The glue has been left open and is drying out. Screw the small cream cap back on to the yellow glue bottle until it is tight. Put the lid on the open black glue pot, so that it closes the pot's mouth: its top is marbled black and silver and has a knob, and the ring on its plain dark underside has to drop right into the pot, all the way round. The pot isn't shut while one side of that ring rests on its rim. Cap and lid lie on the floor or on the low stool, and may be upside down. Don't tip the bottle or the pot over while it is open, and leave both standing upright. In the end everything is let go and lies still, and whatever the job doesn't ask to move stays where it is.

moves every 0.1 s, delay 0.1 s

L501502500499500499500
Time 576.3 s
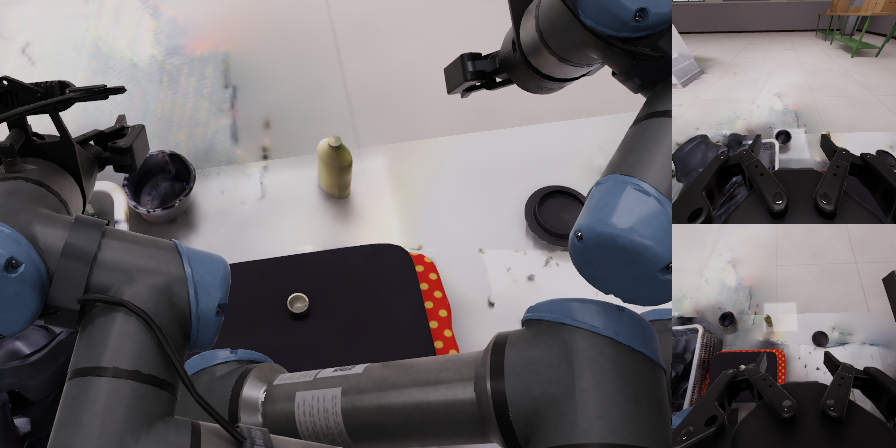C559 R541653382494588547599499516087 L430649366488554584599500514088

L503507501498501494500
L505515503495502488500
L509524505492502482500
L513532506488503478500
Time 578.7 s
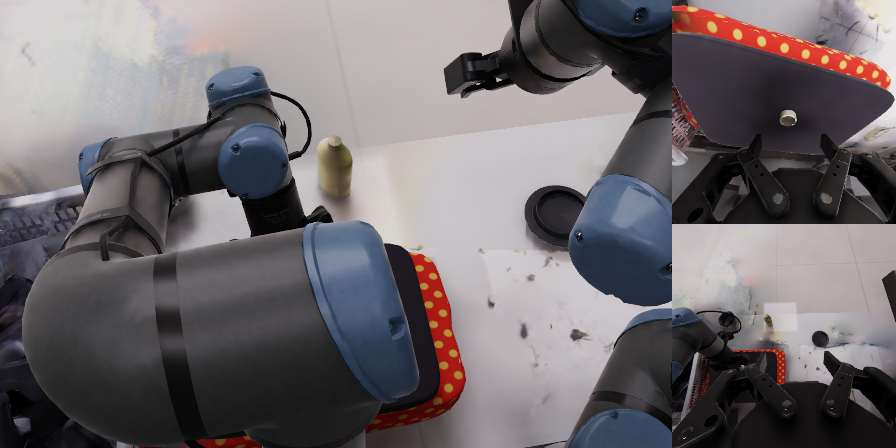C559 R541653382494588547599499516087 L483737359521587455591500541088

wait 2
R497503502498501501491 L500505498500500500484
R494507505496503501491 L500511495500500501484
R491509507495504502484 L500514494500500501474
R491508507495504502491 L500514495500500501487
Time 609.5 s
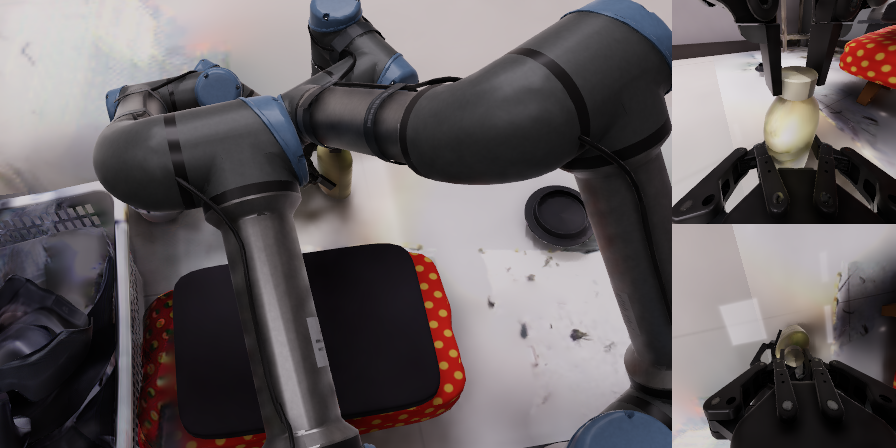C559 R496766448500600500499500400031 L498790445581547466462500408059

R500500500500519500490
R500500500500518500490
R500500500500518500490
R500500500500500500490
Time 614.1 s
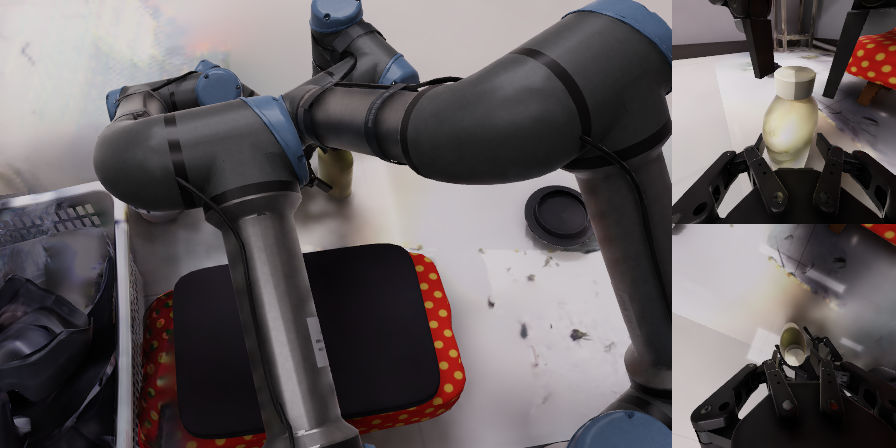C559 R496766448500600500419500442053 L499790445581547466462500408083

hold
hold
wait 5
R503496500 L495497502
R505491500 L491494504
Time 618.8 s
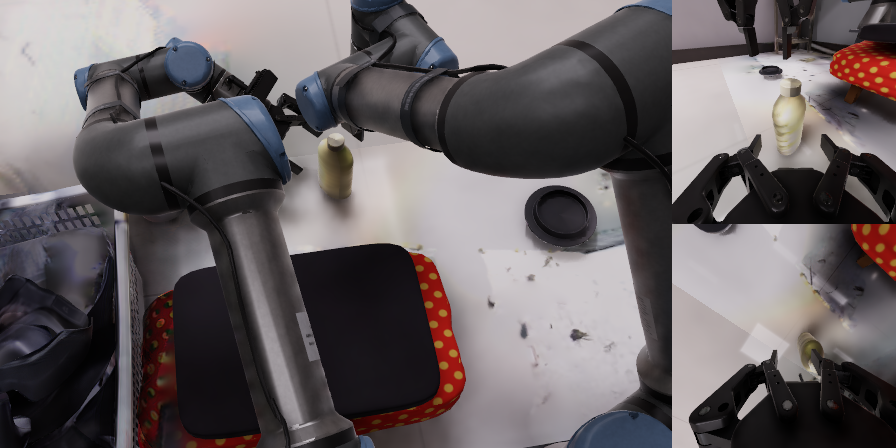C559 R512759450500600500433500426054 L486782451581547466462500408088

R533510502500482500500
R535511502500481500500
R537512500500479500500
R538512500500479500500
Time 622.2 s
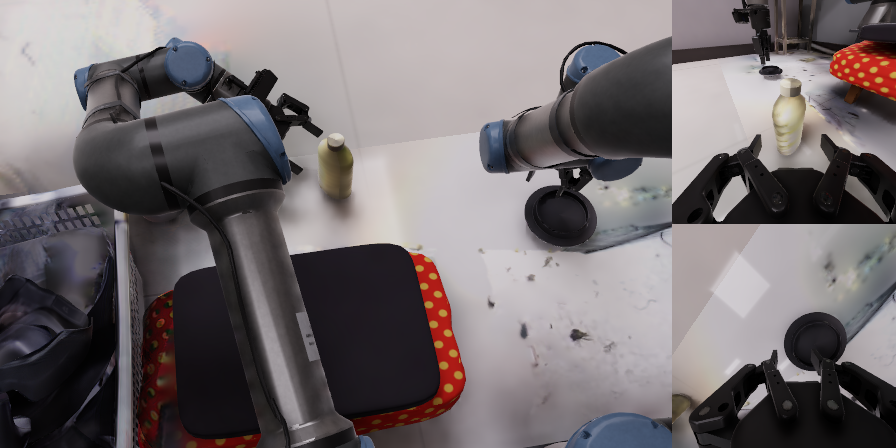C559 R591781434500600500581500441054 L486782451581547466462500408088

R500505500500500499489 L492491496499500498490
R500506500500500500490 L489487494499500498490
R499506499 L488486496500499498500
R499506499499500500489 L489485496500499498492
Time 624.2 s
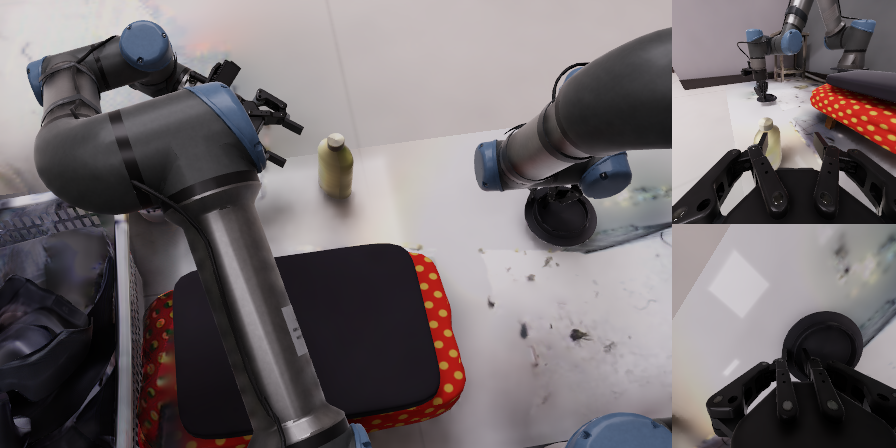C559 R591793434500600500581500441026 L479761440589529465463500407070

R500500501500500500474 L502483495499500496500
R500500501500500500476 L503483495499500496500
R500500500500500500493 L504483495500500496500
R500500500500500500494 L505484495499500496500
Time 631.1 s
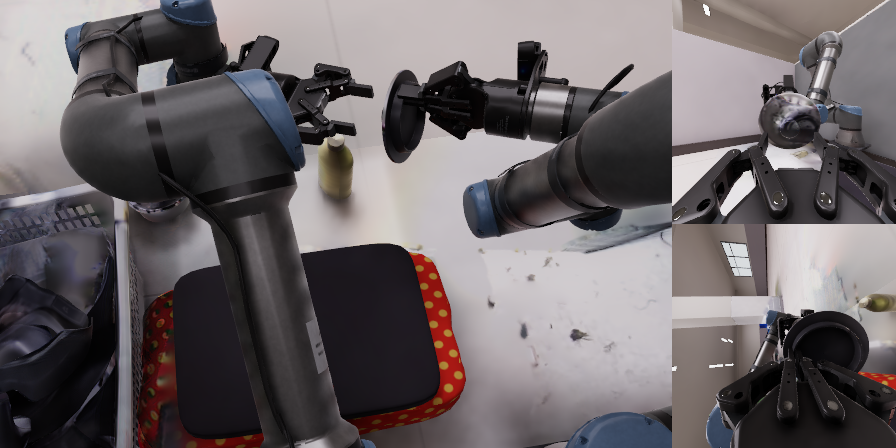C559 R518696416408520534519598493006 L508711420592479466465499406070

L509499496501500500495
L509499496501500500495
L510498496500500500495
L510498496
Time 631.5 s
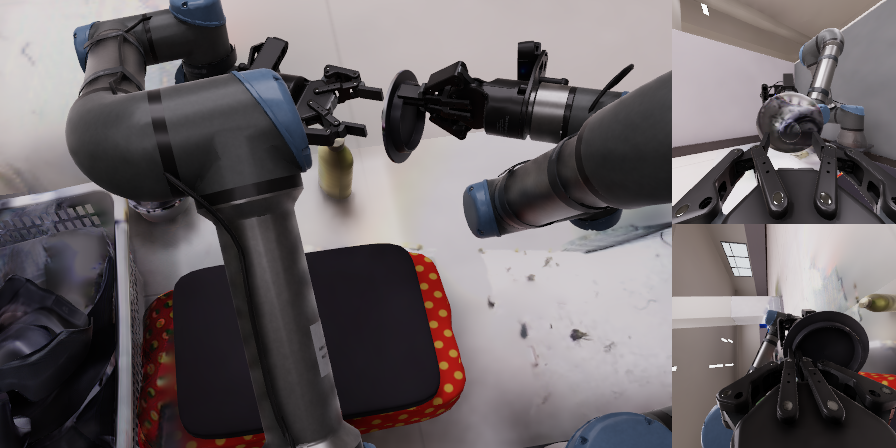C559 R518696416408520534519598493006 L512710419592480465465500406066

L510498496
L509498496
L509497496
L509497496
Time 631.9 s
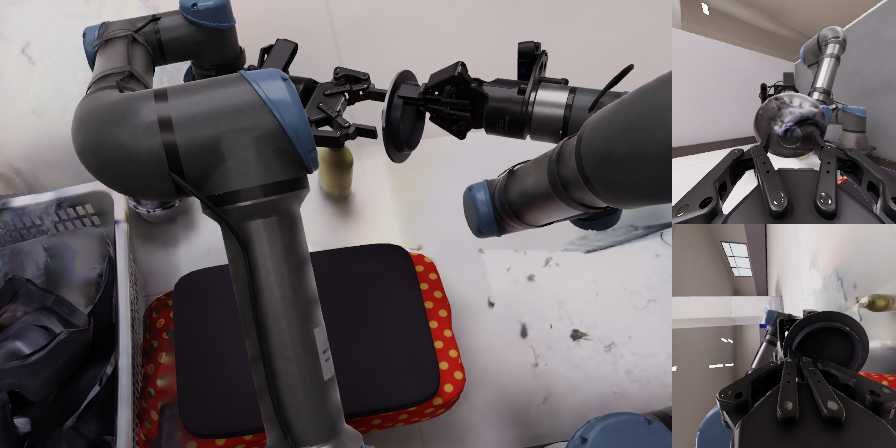C559 R518696416408520534519598493006 L515709417592480465465500406066

L506498498
L503499499
L500500500500500499460
L500500500500500499460
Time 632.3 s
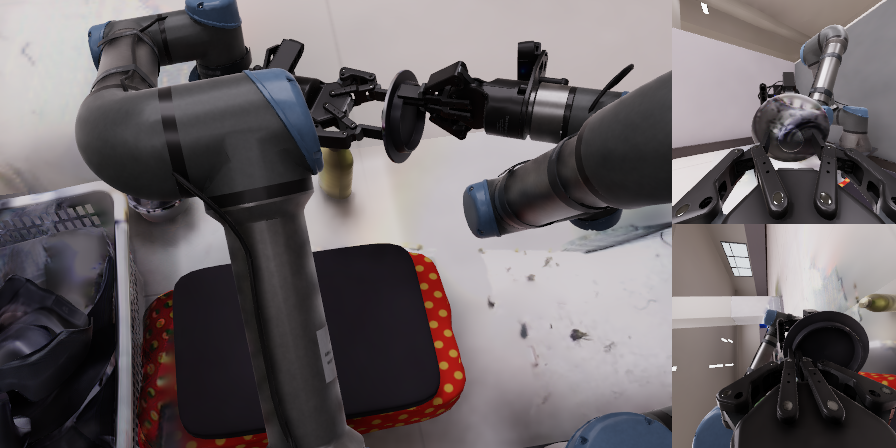C559 R518696416408520534519598493006 L517709416592480465465500406065

L500501500500500500460
L500502500500500500460
L500502500500500500463
L500500500500500500463
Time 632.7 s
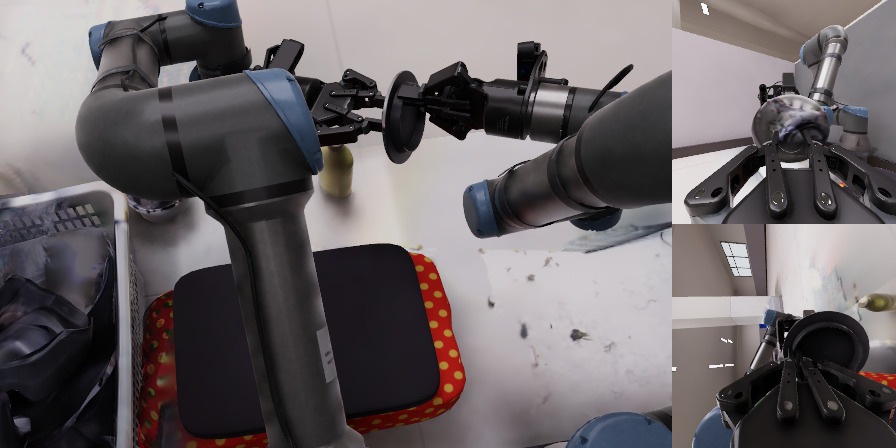C559 R518696416408521534519598493006 L517709416592479465465500406038

L500501500500500500463
hold
hold
hold
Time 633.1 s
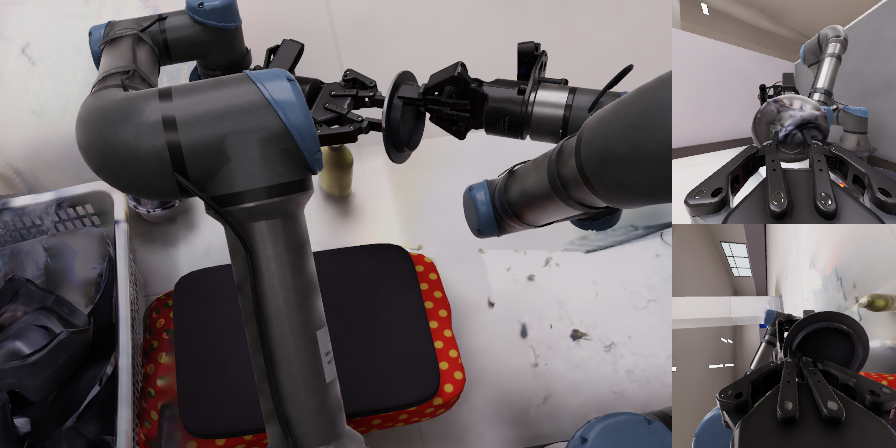C559 R518696416408521534519598493006 L517709416592479465465500406038

hold
R500499500500500500524
R500499500500500500524
R500499500500500500523
R499502500499500500511
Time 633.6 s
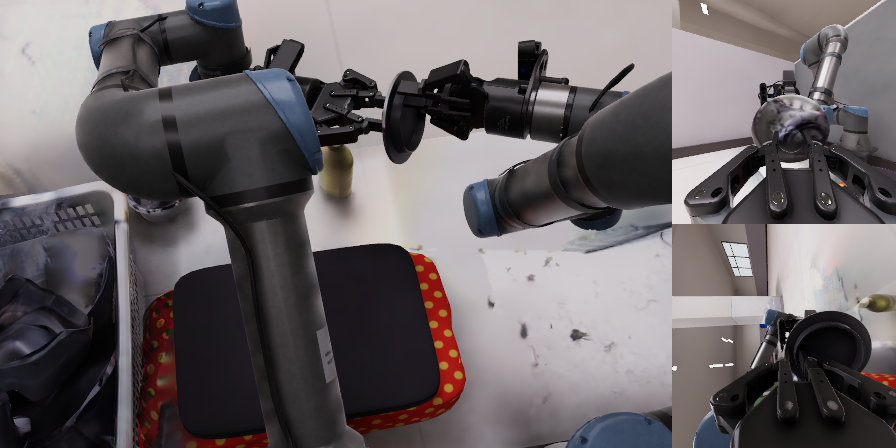C559 R518695416408520534519598493024 L517709416592480465465500406038

R499502500
R500502500
hold
hold
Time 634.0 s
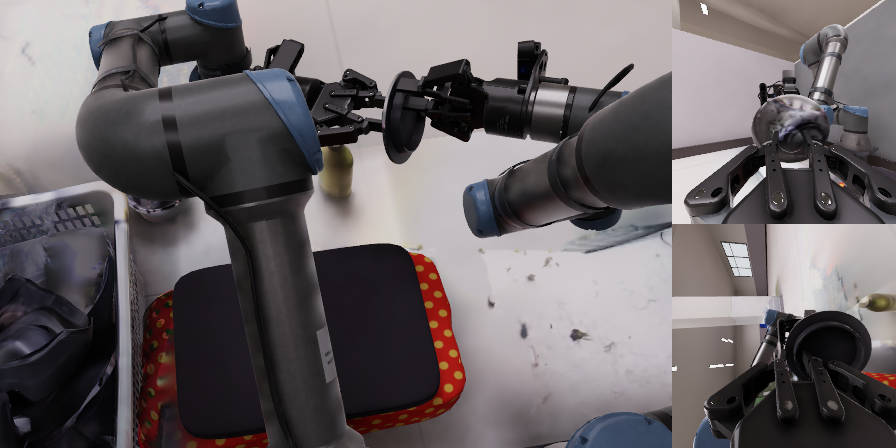C559 R518696416408520534519598493029 L517709416592479465465500406038

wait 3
R505499498500500500505 L495500502502500500490
R510498496500500500505 L490501503503501499490
R513497494500500500510 L486501503510502499490
R513496494500500500505 L487501502515504498490
R513496494500500500510 L488500501520505498490
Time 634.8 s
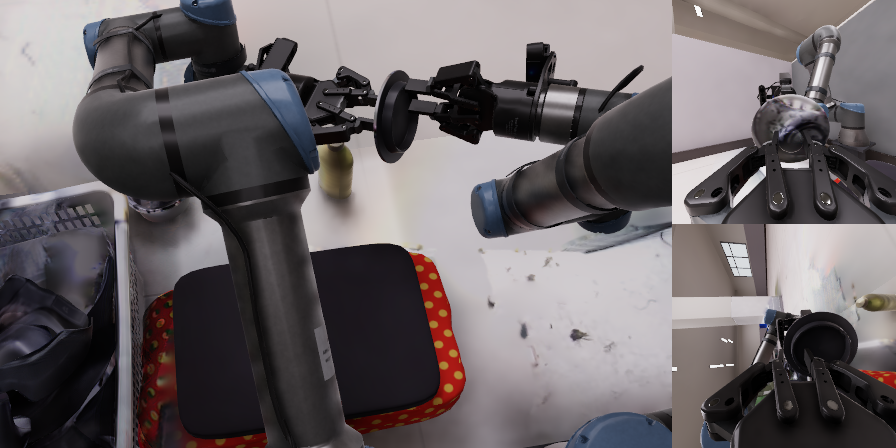C559 R522695415408521534519598492037 L514709417591481462463507407038

R514496495500500500505 L489498501521505497490
R509497496500500500505 L493500500513503498490
R508497497500500500505 L494499500513503498490
R508497496501500500505 L493499500514504498490
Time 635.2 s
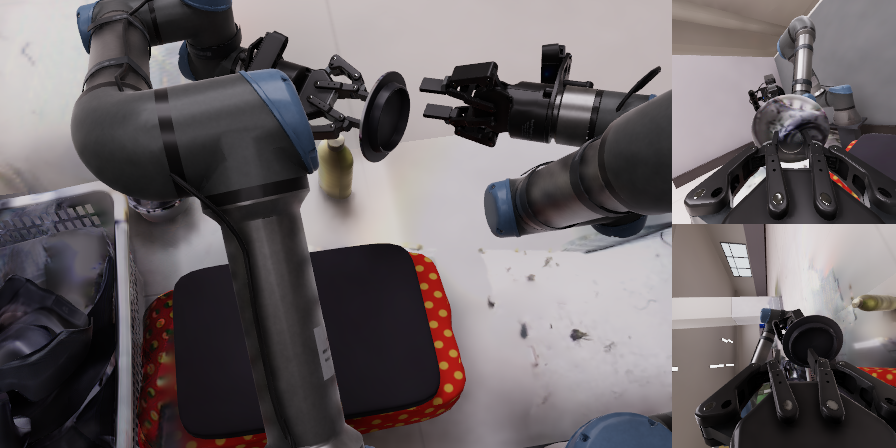C559 R526694414408521534519598492045 L510709417588487454459528413038

R509497496 L493499500515504498490
R508497496500500500505 L494498500513503499490
R508497497500500500505 L495498500512503499490
R509497496 L494497500514503499490
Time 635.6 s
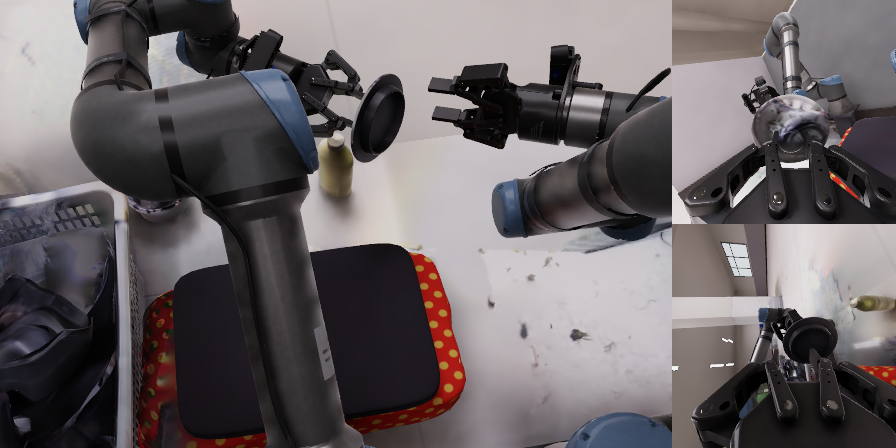C559 R529694412408521534519598492052 L508710417586493449456542421038

R506498497 L495498500510502499490
R505498497500500500505 L496498500509502499490
R505498498500500500505 L496498500508502499490
R506498497 L495497501510503499490
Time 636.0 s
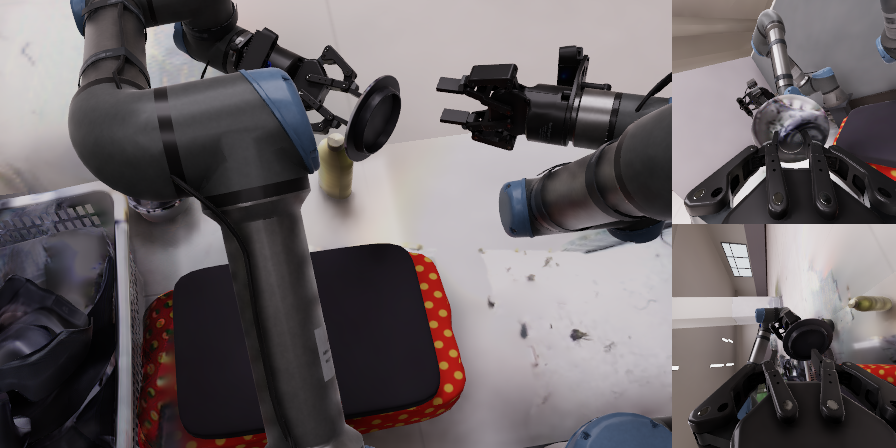C559 R531693412408521534519598492057 L506709417584499446454553428038

R505498497 L496497500509502499490
R505498497 L496497501509502499490
R503498499 L498498500505501499490
R502499499 L497498500506501499490
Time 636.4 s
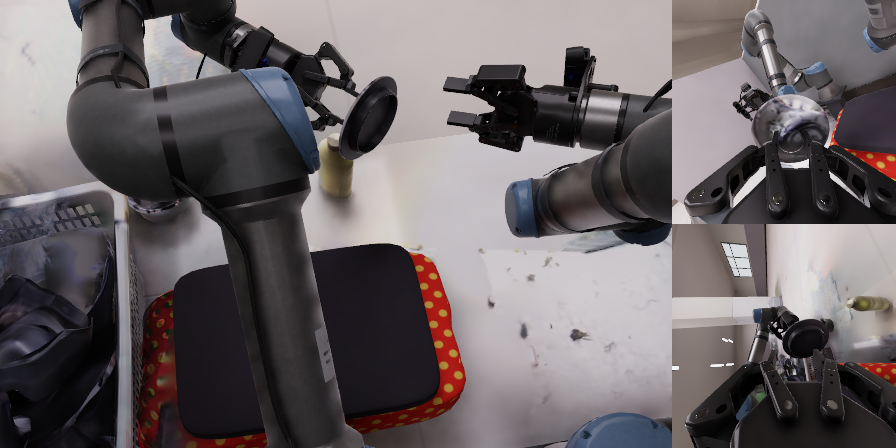C559 R533693411408521534519598492060 L505709417582503444453560435038

L497498500507501499490
L496498500508502499490
L496498501507502500490
L496498501507502500490
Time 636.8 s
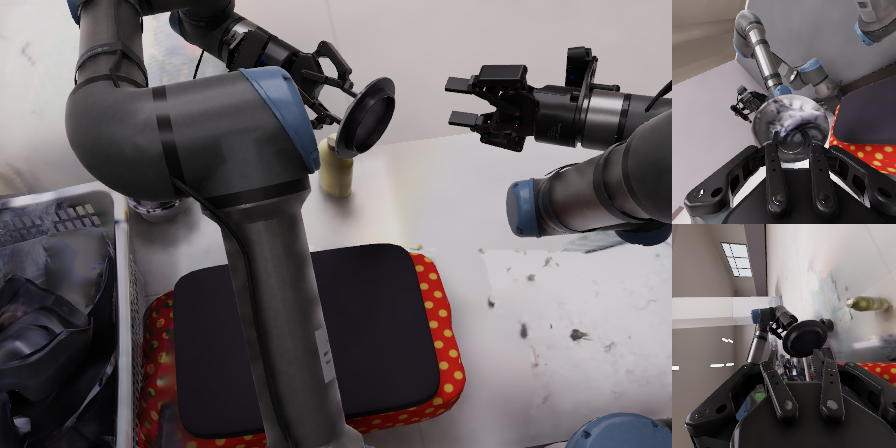C559 R533693411408521534519598492060 L504709417581506442453566441038

L497498501507501500490
L497497500505501499490
L497497500505501499490
L497498500505501499490
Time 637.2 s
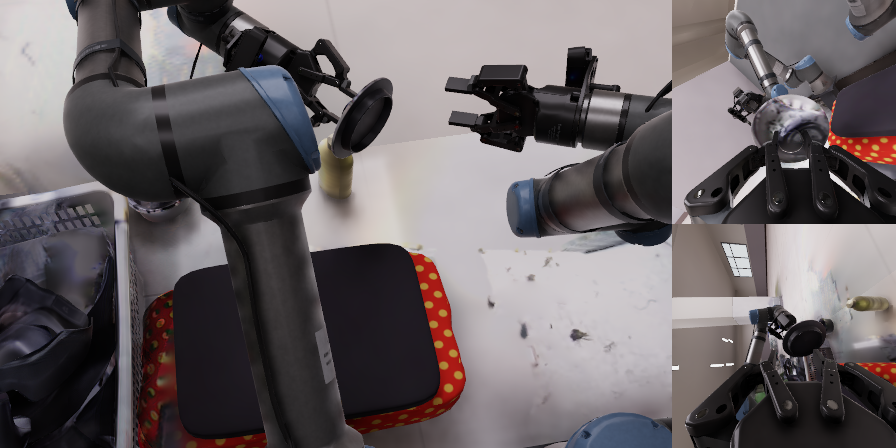C559 R533693411408521534519598493060 L503709417581510442453570447038

L497499500506501500490
L497498500506501500490
L497498500506502500490
L497498501506502499490
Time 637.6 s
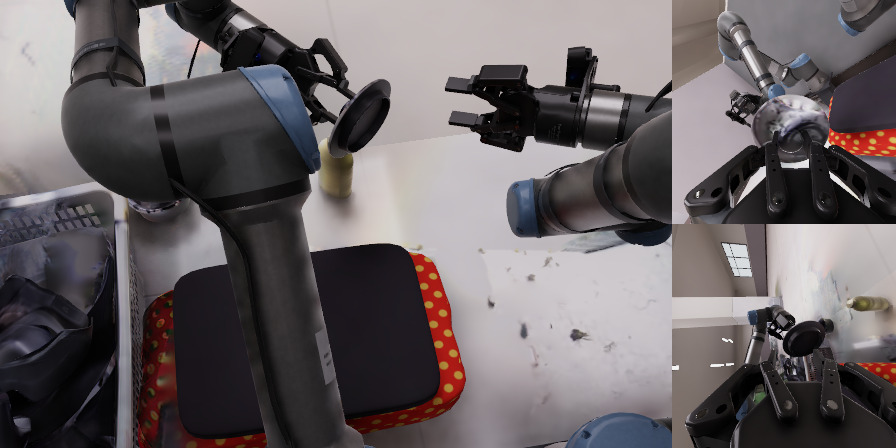C559 R533692411408521534519598493060 L502709417580513441452574452038

L497497501507501499490
L497497501506501499490
L498497500504500500490
L499498500
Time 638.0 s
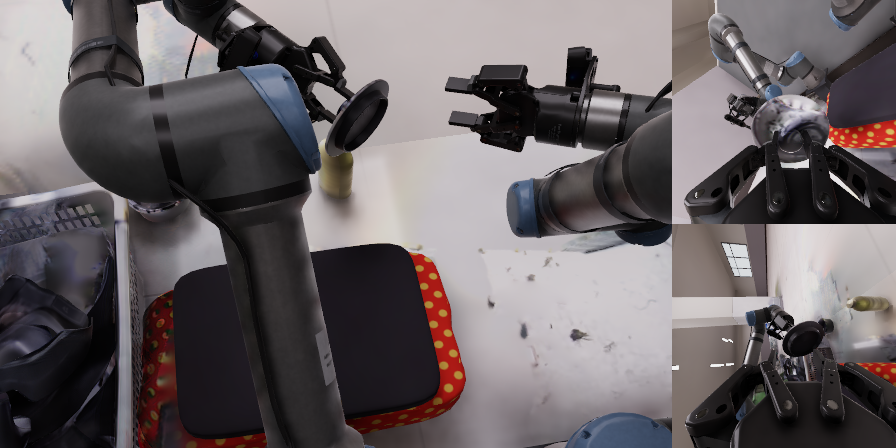C559 R533692411408521534519598493060 L501709417579516441452577458038

hold
hold
hold
hold
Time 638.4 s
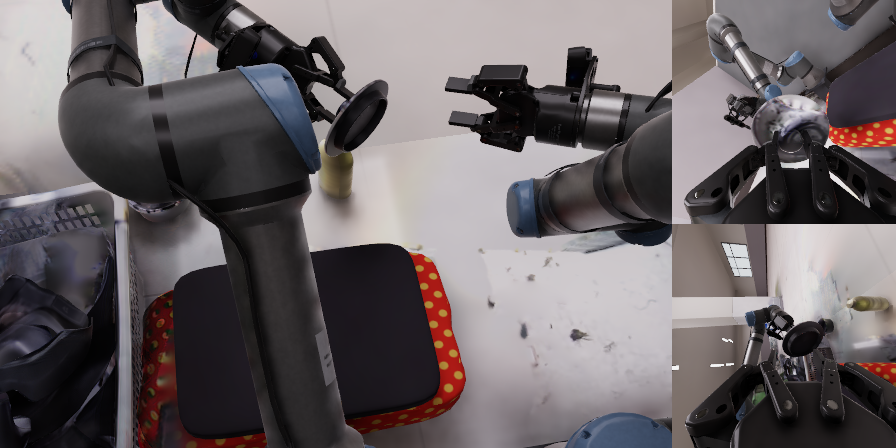C559 R533692411408521534519598493060 L501709417579517441452577458038

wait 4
L499502500501501500490
L497506500503502500490
L495512499508503499490
L493520498512505499490
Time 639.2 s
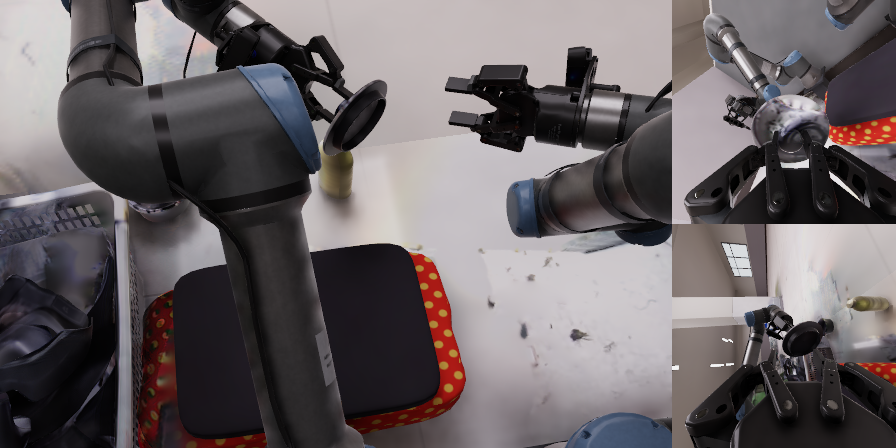C559 R533692411408521534519598493060 L500709417578519440452579462038

L490526497516506499490
L486530498519508499490
L484534498521510498490
L481538500524512499490
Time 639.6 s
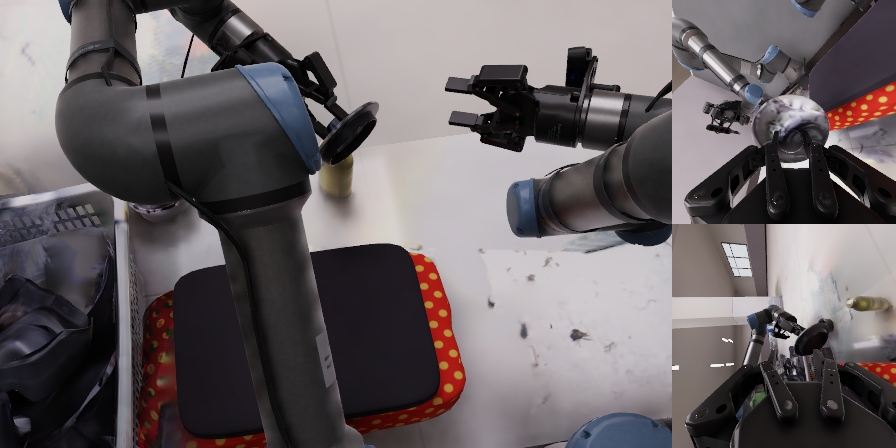C559 R533692411408521534519598493060 L496719416574530439451585483038

L479541501526513499490
L476543504528514500490
L474544506528516501490
L472544509529517502490
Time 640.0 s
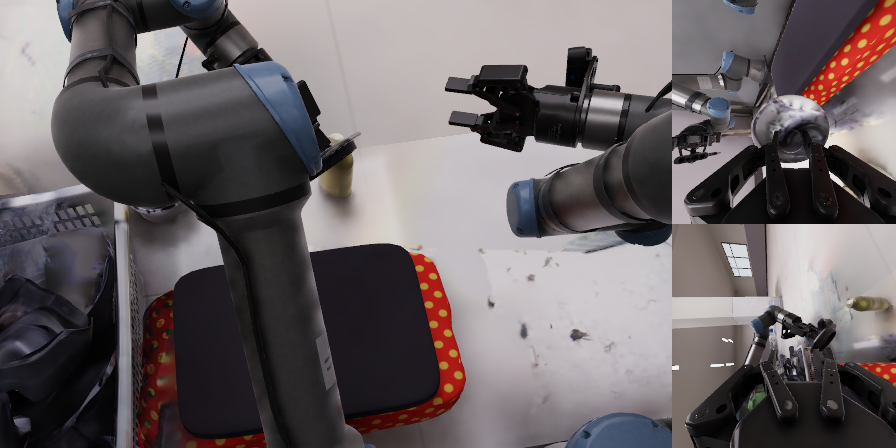C559 R533692411408521534519598493060 L488734417564550441451585520038

L470543511529519503490
L468540513529519503490
L467537516528520505490
L466533517527520506490
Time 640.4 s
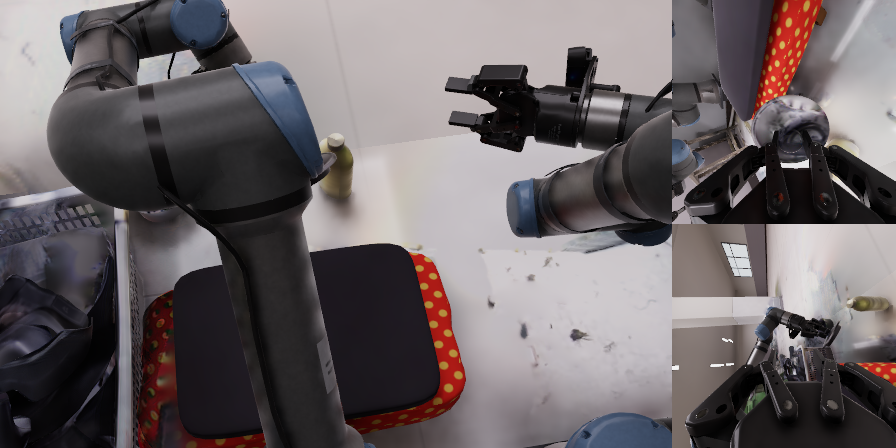C559 R533692411408521534519598493060 L477750422548573451458568560038

L466529519526520507490
L466524518524520508490
L466519519523519509490
L467515518521518510490
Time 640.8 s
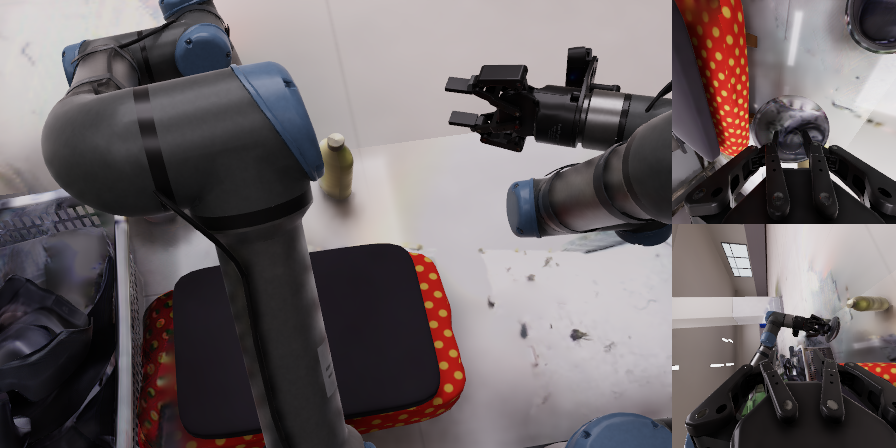C559 R533692411408521534519598493060 L465760428530590468472540587038

L469510517519517510490
L471506515517516510490
L474503514514514510490
L477501512512512509490
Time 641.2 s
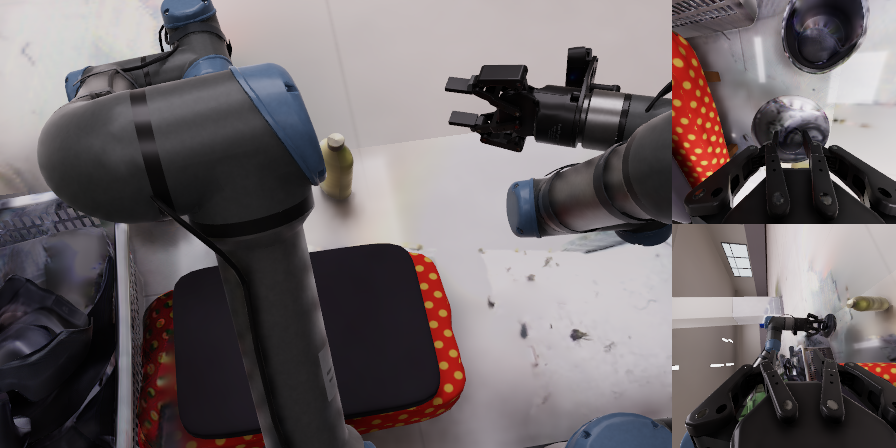C559 R533692411408521534519598493060 L453764434513598486488515598038

L481499510510510508490
L485498507508508507490
L489498505506506505490
L493499503504503503490
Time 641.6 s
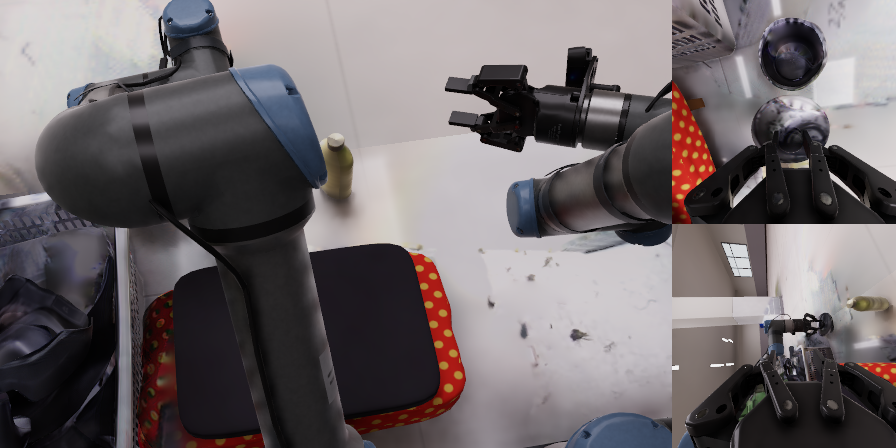C559 R533692411408521534519598493060 L447763438502600498499502600038

L498499501
hold
hold
hold
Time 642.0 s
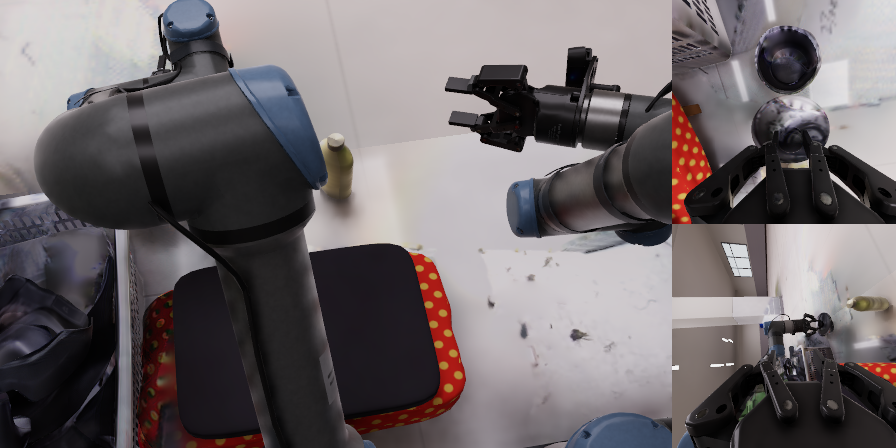C559 R533692411408521534519598493060 L445763438500600500501500600038

hold
L494502500
L488503500
L483503500
L483504500
L483504500
L483505500
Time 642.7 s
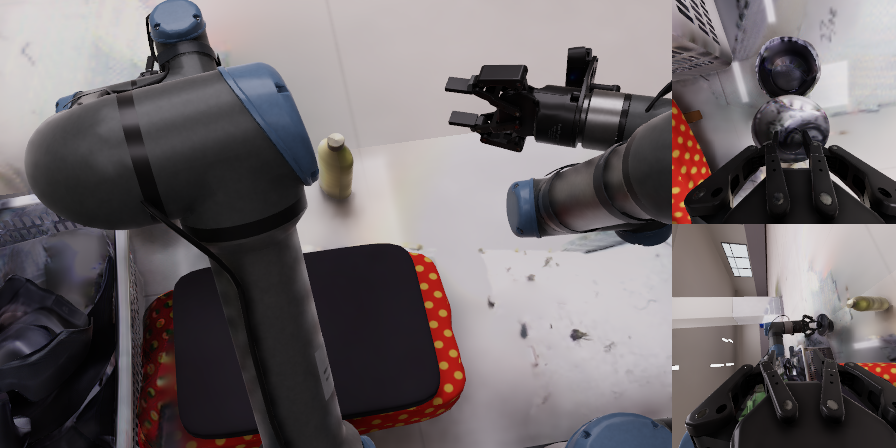C559 R533692411408521534519598493060 L440764438500600500501500600038

L483505500
L485505500
L485504500
L485504500
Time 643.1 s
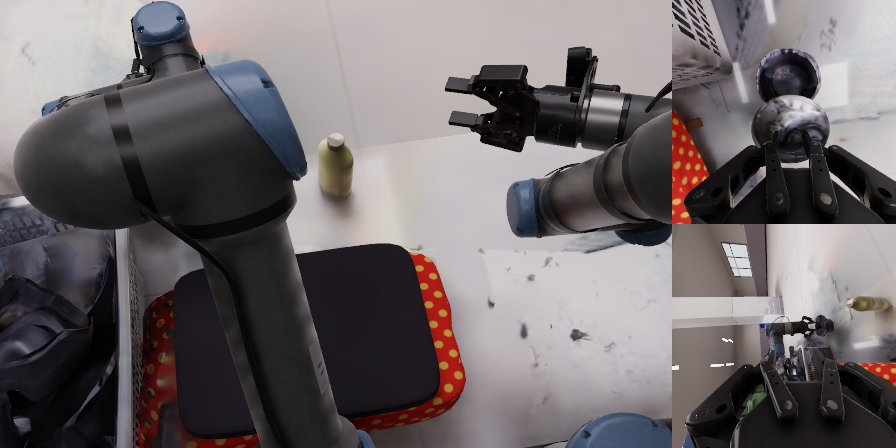C559 R533692411408521534519598493060 L434765438500600500501500600038

L483504500
L484505500
L483505500
L484505500
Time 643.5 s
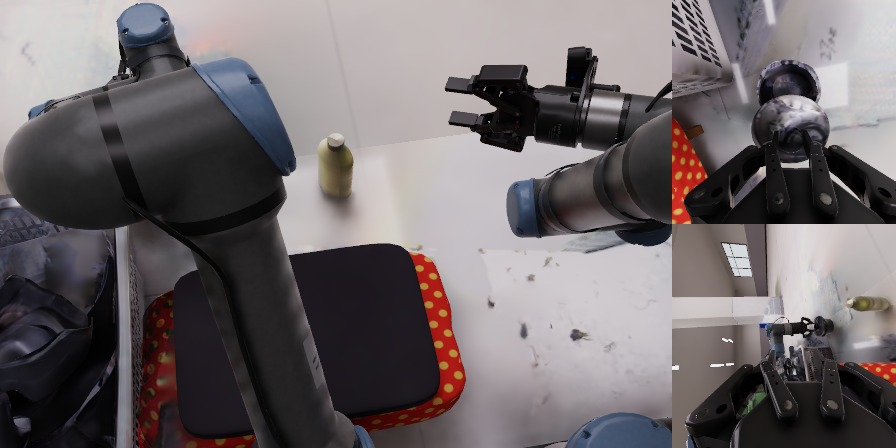C559 R533692411408521534519598493060 L429765438500600500501500600038

L483504500
L485504500
L485504500
L485505500
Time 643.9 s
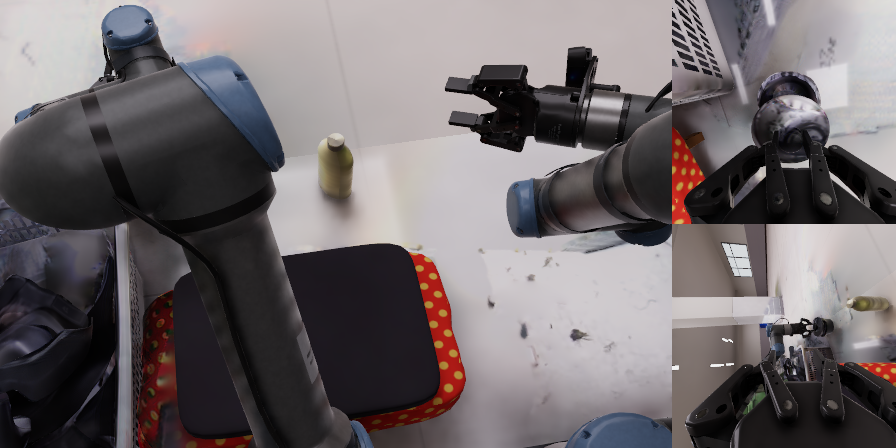C559 R533692411408521534519598493060 L423766438500600501501499600038

L483505500
L484505499
L486506499
L488507499
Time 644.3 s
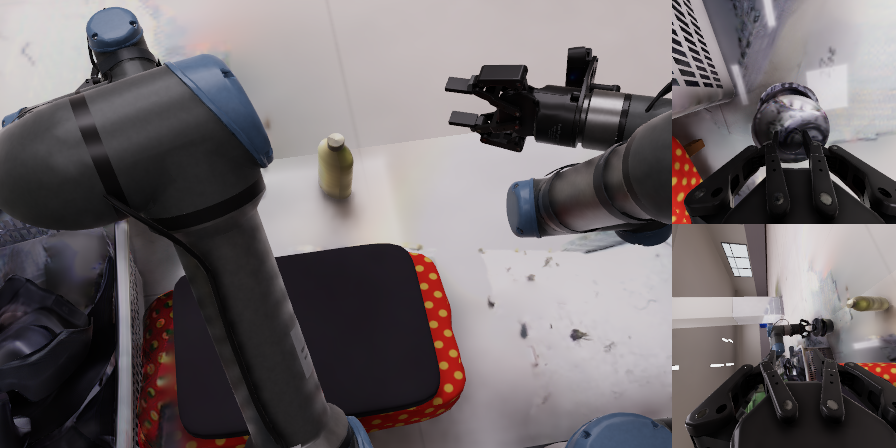C559 R533692411408521534519598493060 L417767438500600501501499600038

L490508500
L491509500
L494512500
L497514500
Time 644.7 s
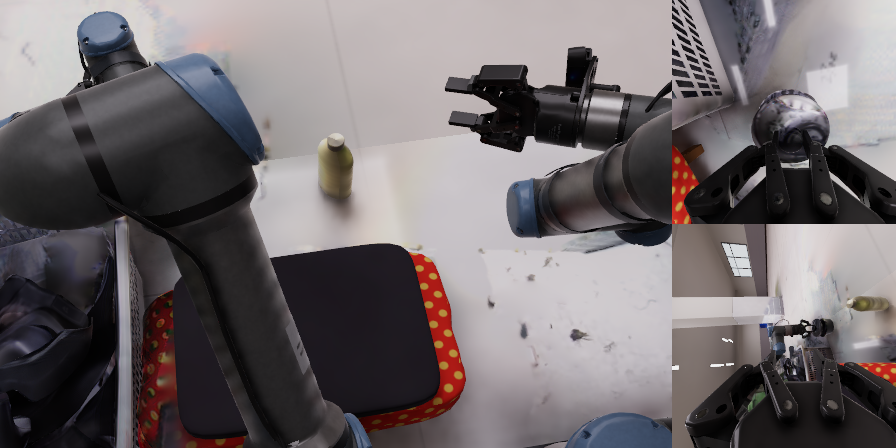C559 R533692411408521534519598493060 L414770438500600500501500600038

L499514500
L500513500
L500512499
L500512499
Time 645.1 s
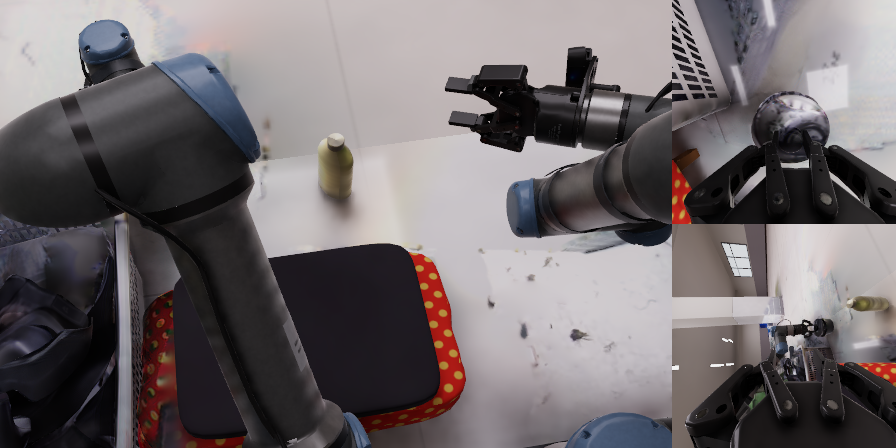C559 R533692411408521534519598493060 L413774438500600501501499600038

L500509499
L500508499
L500508499
L500508499
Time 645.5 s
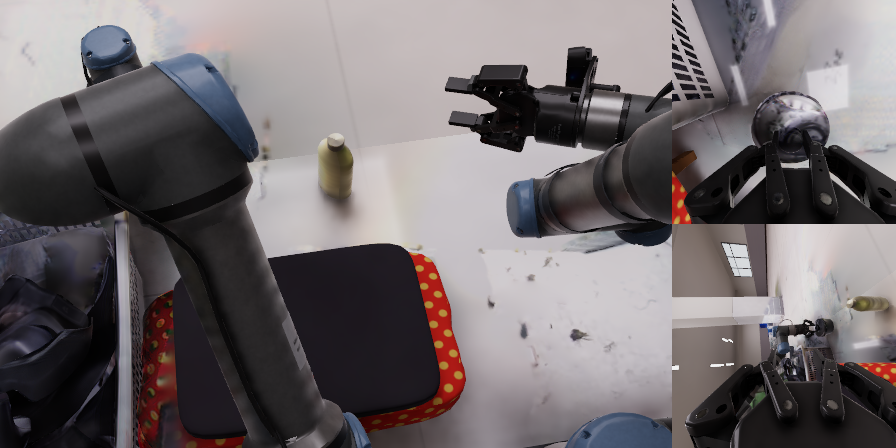C559 R533692411408521534519598493060 L413776438500600501501499600038

L500506499
L500504499
L500504499499501500523
L500503499499501500523
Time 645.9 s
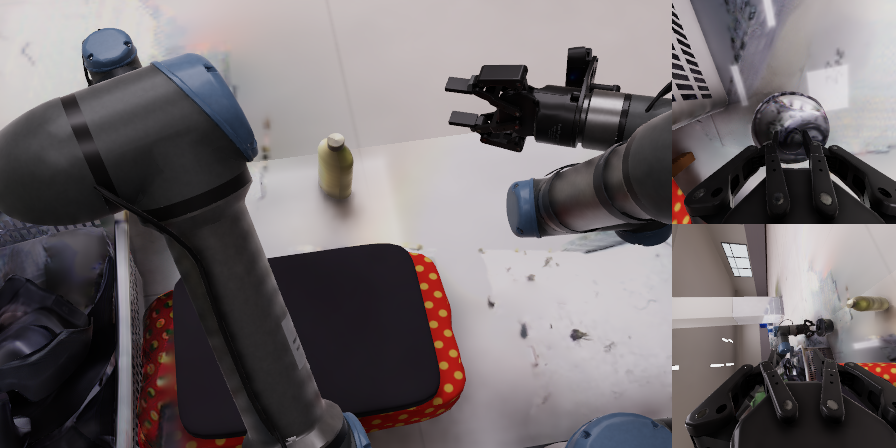C559 R533692411408521534519598493060 L413777438500600501501499600038

L500502500499500500523
L500501500500500500516
L500500501
hold
